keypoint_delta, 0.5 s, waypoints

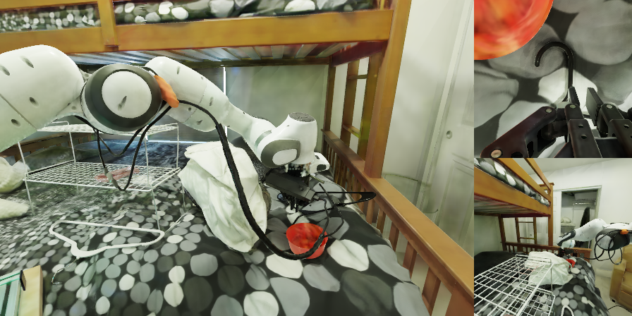R 197 415 742, 7 96 28, -79 -12 61, 16. Camera 502, 0 30 95, 100 1 0

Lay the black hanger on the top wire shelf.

R510562525511498504504498510
